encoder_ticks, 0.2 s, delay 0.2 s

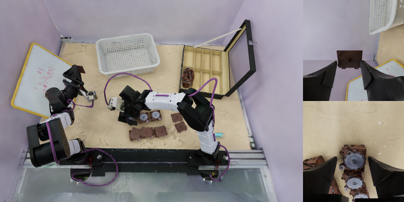R joints 59 116 77 -25 -11 -24, 212 79 24, 5 45 -89, 100 -8 1, 76. L joints 19 72 16 57 44 89, 360 327 216, 90 -43 1, 1 0 -100, 56. Camera -186 12 975, 46 -4 -89, 0 -100 4
2719,3367,2922,1761,1927,1770,76,2261,2862,2230,2698,2547,3066,56

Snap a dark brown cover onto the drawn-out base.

2722,3370,2925,1780,1929,1781,72,2261,2862,2230,2698,2547,3066,15
